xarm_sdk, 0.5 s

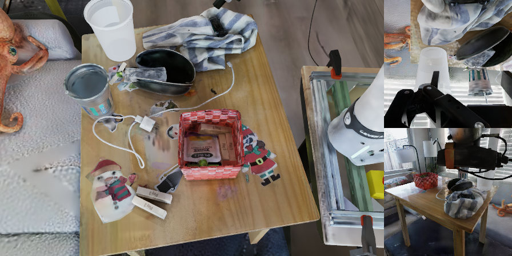R 449 -191 157, 65 32 -69, -44 90 1, 81. Camera 452 415 660, 3 -45 -89, -100 -5 -1
arm.set_servo_cartesian([449.3, -190.7, 157.5, 179.3, 46.2, -154.5])
arm.set_gripper_position(776)

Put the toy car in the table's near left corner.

arm.set_servo_cartesian([392.4, -225.5, 96.9, 179.8, 47.9, -155.1])
arm.set_gripper_position(771)
